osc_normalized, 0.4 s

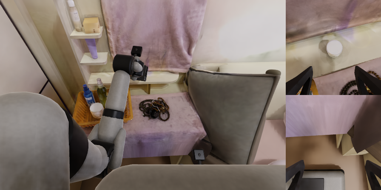R 283 -163 -112, 67 -1 -74, -1 -100 0, 89. L 624 86 160, 70 -16 -70, -22 -98 1, 62. Base. Camera 65 62 589, 70 0 -72, 0 -100 0

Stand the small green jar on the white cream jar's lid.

[0.000, 0.000, 0.000, 0.000, 0.000, 0.000, -0.97, 0.100, -0.035, -0.084, 0.010, -0.004, 0.004, -0.37, 0.000, 0.000, 0.000]
